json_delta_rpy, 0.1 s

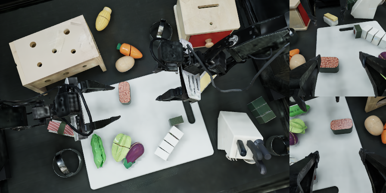R 29 -77 105, 4 72 -69, 97 -20 -15, 70. L 15 49 103, -6 -93 -36, -100 8 -4, 70. Camera -115 -7 725, 19 -4 -98, -28 -96 -1

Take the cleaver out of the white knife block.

{"right": {"position": {"x": -3.4, "y": -1.9, "z": 3.6}, "rotation": {"roll": 0.1, "pitch": 1.3, "yaw": -1.8}}, "left": {"position": {"x": 2.0, "y": -1.1, "z": 4.4}, "rotation": {"roll": 0.1, "pitch": 0.0, "yaw": 0.5}}}
